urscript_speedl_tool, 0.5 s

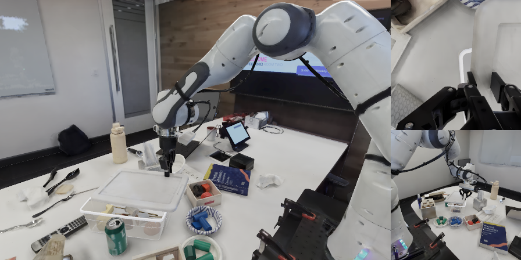R -102 461 716, 1 99 -14, -24 -14 -96, 25. Camera 657, 1 35 94, 100 -3 0

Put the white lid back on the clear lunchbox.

speedl(in_tool([-0.090, 0.007, -0.001, 0.01, 0.03, -0.13]), a=5)
rq_move(255)
